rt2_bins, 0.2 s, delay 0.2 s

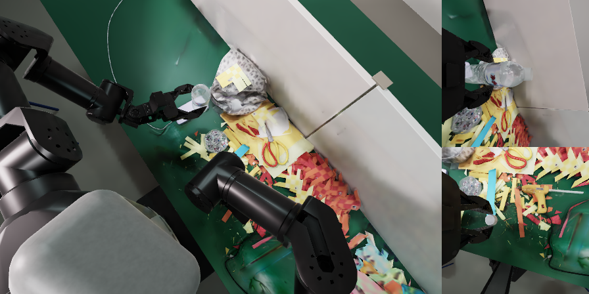R 248 34 90, 2 1 -100, -97 -22 -2, 34. L 395 333 161, 93 -14 -35, -22 -95 -22, 64. Camera 233 -11 940, 14 19 -97, 81 -58 0

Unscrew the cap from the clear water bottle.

0 118 129 111 128 128 128 255 128 150 128 122 128 142 192
